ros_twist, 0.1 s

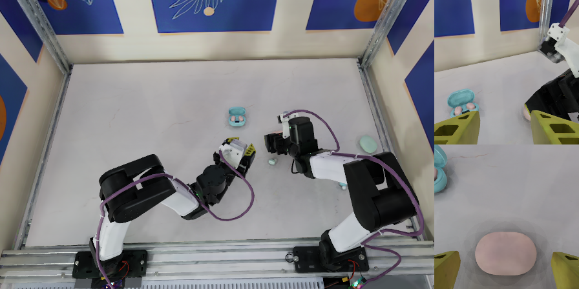R 382 -208 54, 76 16 -63, 21 -98 0, 71. L 304 -76 136, 86 -52 -1, -52 -86 0, 37. Camera -179 -1 959, 51 0 -86, -2 -100 -2

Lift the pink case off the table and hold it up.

right_twist: {linear: {x: 0.020, y: 0.009, z: -0.042}, angular: {x: 0.00, y: 0.00, z: 0.00}}
right_gripper: {position: 0.071}
left_twist: {linear: {x: 0.000, y: 0.000, z: 0.000}, angular: {x: 0.00, y: 0.00, z: 0.00}}
left_gripper: {position: 0.037}
